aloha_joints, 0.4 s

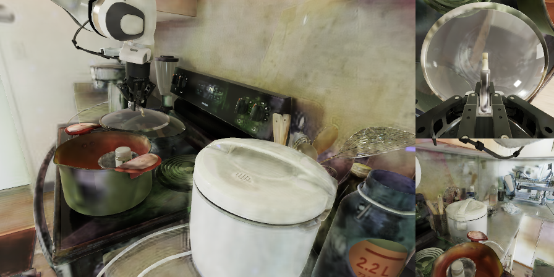R joints 14 13 18 -99 7 116 102, 533 358 178, -5 20 -98, -97 -26 0, 15. Camera 352 -399 392, 50 77 -39, 85 -52 8
[0.238, 0.224, 0.317, -1.736, 0.119, 2.017, 1.785, 0.17]

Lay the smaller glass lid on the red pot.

[0.174, 0.028, 0.304, -1.778, 0.178, 1.857, 1.739, 0.01]
